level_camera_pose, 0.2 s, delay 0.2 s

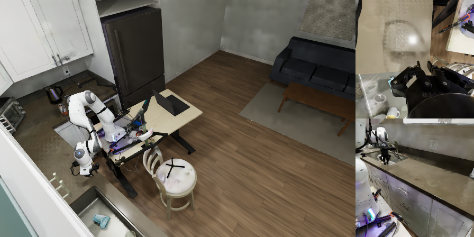R -691 1423 896, -4 99 16, 64 -10 76, 30. Camera 1480, 0 67 74, 100 0 0
R327856474496599516564490576030

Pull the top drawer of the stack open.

R323868507480597516565501576030
